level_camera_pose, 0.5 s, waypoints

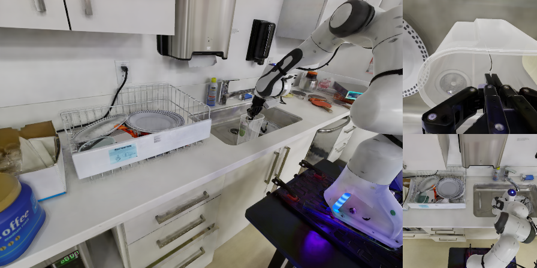R 350 496 1087, -12 98 14, -78 -1 -63, 5. Camera 669, 4 50 87, 100 -9 0
R587624522488598514422499437005

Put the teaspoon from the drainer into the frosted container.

R587631524487598516422500437000
